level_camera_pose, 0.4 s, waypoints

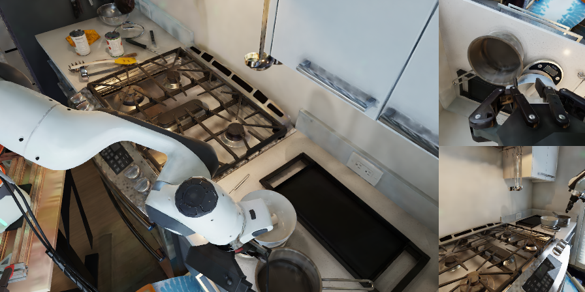R 89 749 325, 36 92 13, -79 22 58, 41. Camera 940, 1 74 67, 100 -1 0
R522687331536592513421522558041

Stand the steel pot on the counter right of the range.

R519687334536592516421521558040
